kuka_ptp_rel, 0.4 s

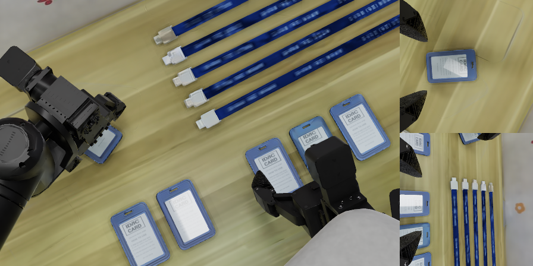R joints 34 -28 17 -153 -54 51 -60, 265 -142 131, 64 0 -77, -1 -100 -1, 87. L joints -52 33 -71 -86 142 14 80, 442 112 57, 3 0 -100, 42 -91 1, 81. Camera 192 41 1020, 18 -9 -98, -44 -90 0

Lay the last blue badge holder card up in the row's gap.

R: GRIP(88.4)
L: PTP_REL {A1 -4.07, A2 -1.85, A3 -4.33, A4 7.43, A5 3.85, A6 0.50, A7 -3.24}
L: GRIP(82.3)
